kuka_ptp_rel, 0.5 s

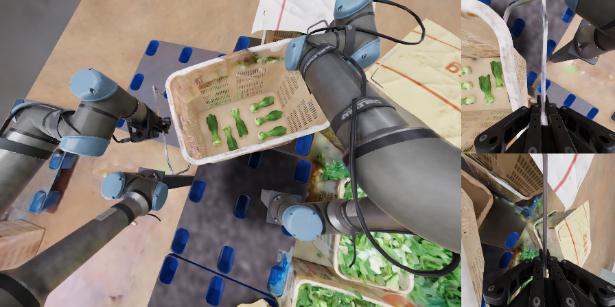R joints -76 -108 -93 -64 56 -12, 671 -510 755, 23 -53 -82, 34 -74 58, 9. L joints 264 -62 -128 -80 92 150, 269 229 744, -3 4 -100, -40 92 4, 10. Camera 130 -143 1295, 15 11 -98, 17 -98 -8

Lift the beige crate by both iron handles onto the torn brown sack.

R: PTP_REL {A1 -0.21, A2 -0.03, A3 0.44, A4 -1.96, A5 -0.31, A6 2.95}
R: GRIP(0.3)
L: PTP_REL {A1 2.23, A2 -3.40, A3 1.76, A4 1.79, A5 0.30, A6 4.55}
L: GRIP(0.0)
